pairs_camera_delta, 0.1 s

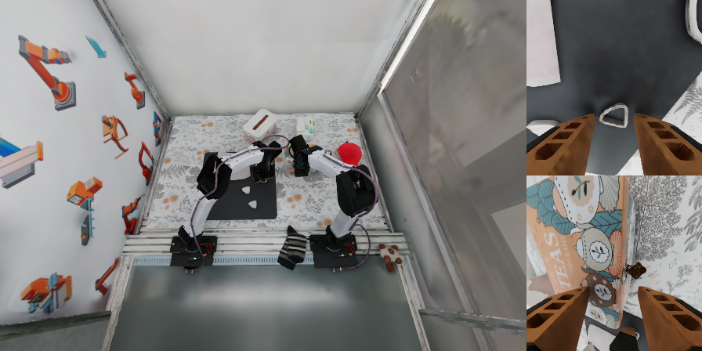R 179 -48 1027, 6 10 99, 7 99 -11, 59. L -1 19 1056, 1 49 87, 95 -28 15, 48. Camera 954, -2 -48 -88

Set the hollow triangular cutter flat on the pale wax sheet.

R: position x=+1 y=+6 z=+0 rotation rx=-1.3 ry=+0.3 rz=-0.3 grip=+1 | L: position x=+0 y=+0 z=+0 grip=-5
